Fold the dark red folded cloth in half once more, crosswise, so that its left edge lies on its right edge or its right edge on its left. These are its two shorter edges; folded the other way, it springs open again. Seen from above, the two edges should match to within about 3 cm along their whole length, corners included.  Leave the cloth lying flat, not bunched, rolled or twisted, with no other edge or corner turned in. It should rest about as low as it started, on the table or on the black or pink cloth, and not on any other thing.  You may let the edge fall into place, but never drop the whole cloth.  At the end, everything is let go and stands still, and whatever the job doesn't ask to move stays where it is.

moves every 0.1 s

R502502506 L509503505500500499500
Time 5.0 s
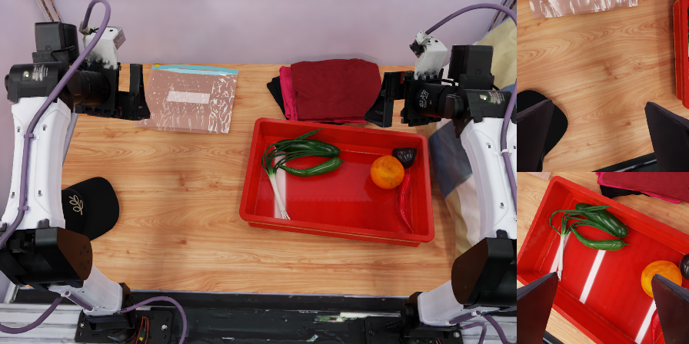C559 R560676392453560565588531535089 L430670391529575560595484474089

R504503512501502499500 L517506510500500497500
R507506520501503499500 L528510517500500495491
R509506528502504499500 L536512524501500493491
R509501529504503499500 L532510525502499494494
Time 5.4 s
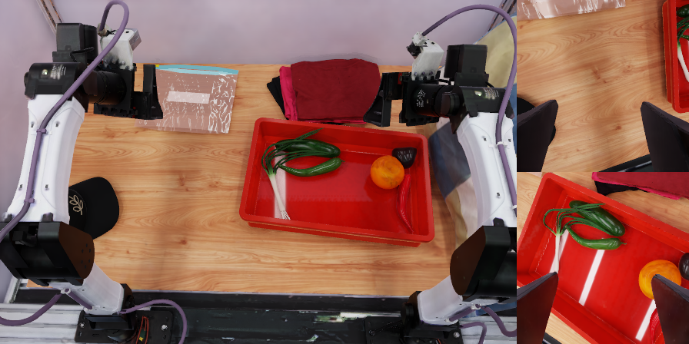C559 R561680394454563563589532533089 L437674393532575558594481473080

R511497533506504498500 L532509527503498493492
R512494534508504498500 L533507528504497493492
R512493536509505498500 L537508530504497492495
R510493530508504498500 L529505525504498494500
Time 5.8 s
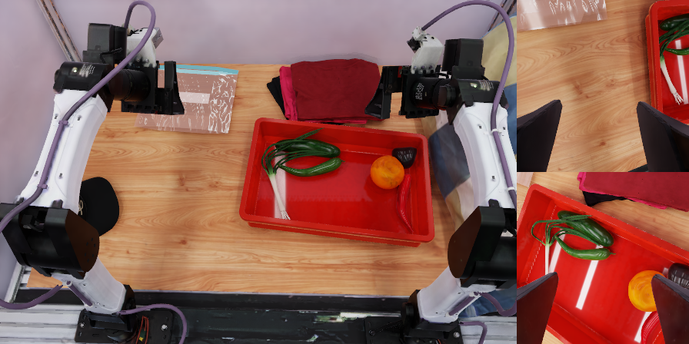C559 R564683401457563564590531531089 L447678398536574557593475473073

R510494530508504498500 L529505526504497493492
R511494532508504498500 L530505526504497493492
R512495536508505498500 L536508529504498492494
R511494531507505499500 L530507523504499493500
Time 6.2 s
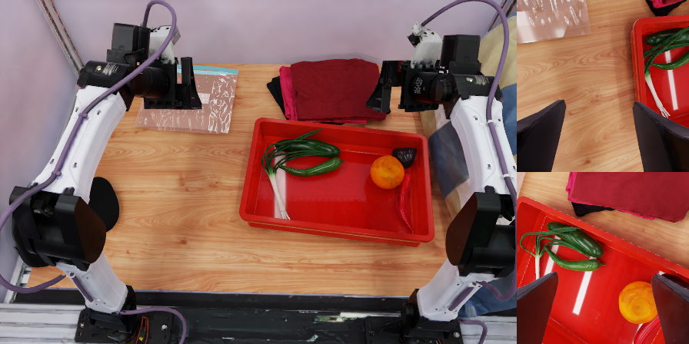C559 R566686409460563567592528528089 L458682405540571558591469474065

R511496530507505498500 L529507524504498493492
R511495531508505498500 L530506525504498492492
R513495536509505498500 L537506530505498491494
R511494530508504498500 L532504524504499493500
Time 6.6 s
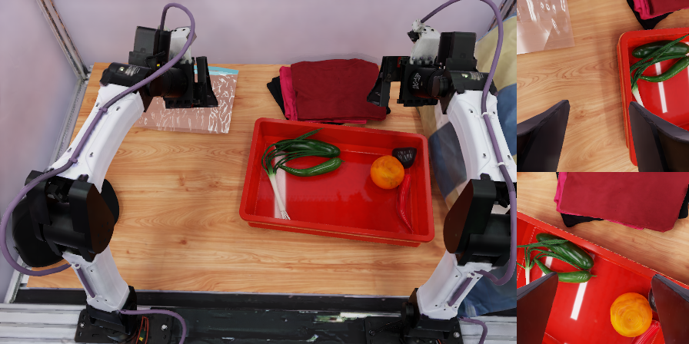C559 R568688414463563568593527526089 L466687409543569558590464475058

R511496531507505498500 L532504525504499492491
R511495531508505498500 L532500526505498491492
R512495536509505498500 L538500531506498490494
R510495530508504499500 L532497526506499492500
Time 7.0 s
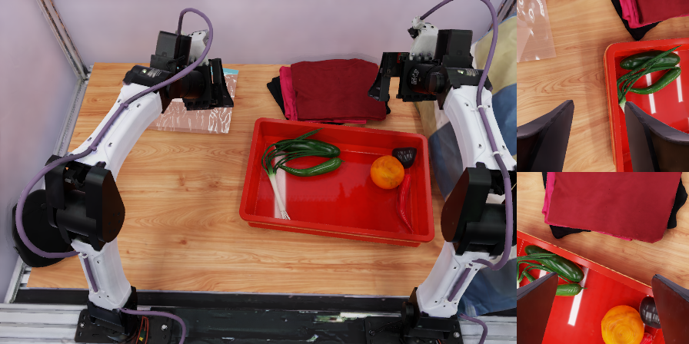C559 R571692421466562571594525523089 L476694415547568556588458477049

R511497530507505498500 L533495527507499491491
R512496531508505498500 L533491529508498490491
R513497535509506498500 L539490534509498488494
R511495530508505498500 L534489528508499490500
